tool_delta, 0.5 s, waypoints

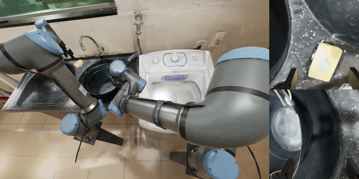R -214 692 413, -26 94 21, 64 33 -69, 70. L -672 673 751, 0 100 0, -93 0 37, 69. Camera 819, -11 87 48, 99 13 0

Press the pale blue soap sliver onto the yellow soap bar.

done
